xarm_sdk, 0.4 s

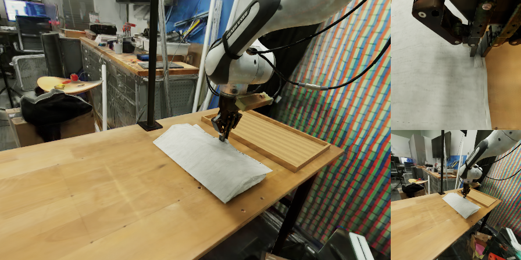R 603 -155 62, 1 -2 -100, 4 -100 2, 9. Camera 144 380 419, 68 -59 -44, -61 -78 11
arm.set_servo_cartesian([603.1, -155.4, 62.1, 178.9, -0.6, 2.2])
arm.set_gripper_position(91)

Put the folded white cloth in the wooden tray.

arm.set_servo_cartesian([600.8, -152.4, 75.0, 179.3, -0.3, 2.4])
arm.set_gripper_position(2)
